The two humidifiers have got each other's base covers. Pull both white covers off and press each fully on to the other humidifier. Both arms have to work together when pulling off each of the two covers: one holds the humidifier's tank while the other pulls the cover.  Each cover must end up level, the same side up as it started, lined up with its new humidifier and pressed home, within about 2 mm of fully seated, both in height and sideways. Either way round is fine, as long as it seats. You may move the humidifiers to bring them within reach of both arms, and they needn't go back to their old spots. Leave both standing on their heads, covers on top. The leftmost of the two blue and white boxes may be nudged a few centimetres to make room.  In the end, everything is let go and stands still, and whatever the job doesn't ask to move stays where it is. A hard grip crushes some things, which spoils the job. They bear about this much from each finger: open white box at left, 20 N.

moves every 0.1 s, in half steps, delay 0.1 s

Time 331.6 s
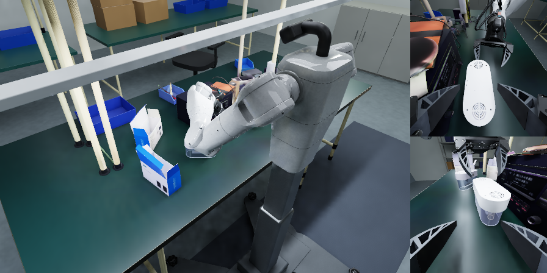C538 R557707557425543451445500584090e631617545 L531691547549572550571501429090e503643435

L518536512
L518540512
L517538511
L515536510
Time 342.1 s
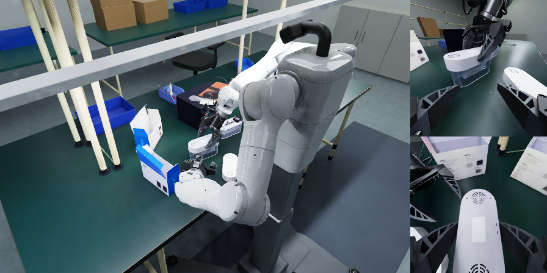C538 R501700497450581468447501585071e593605544 L501707475519537591598500479089e527638361

R505500507502462501490
R507500504502462501490
R506500506502464501490
R504500505502462501490
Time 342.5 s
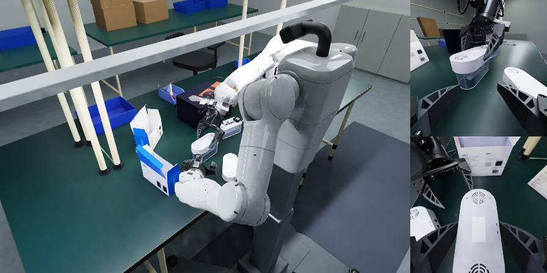C538 R503700497461580455425501566071e589601542 L501707475519537591598500479089e527638361

R504500505502462501490
R504500505504462502490
R504500505502462501490
R504500505502462501490
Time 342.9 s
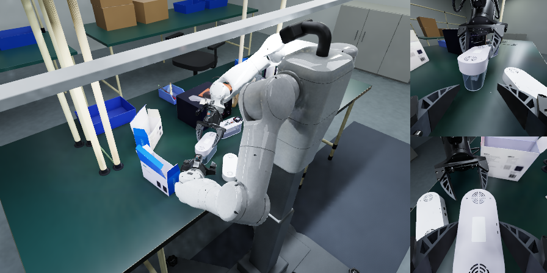C538 R505700496477580445408501539071e582600539 L501707475519537591598500479089e527639361

R503500504502466501490 L507504522
R503500504502470501490 L511510542
R501500503502484501490 L512514554
R496500503 L509514555
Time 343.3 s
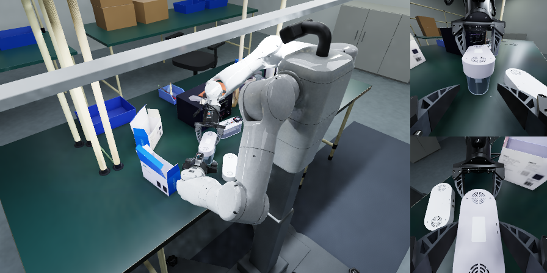C538 R506700496488581442402500520071e578601535 L503710481519538591598500479089e527642364

R496500503 L507514554502498501495
R496500503 L507512551502498501495
L504508530500500500460
L499500511500500500462
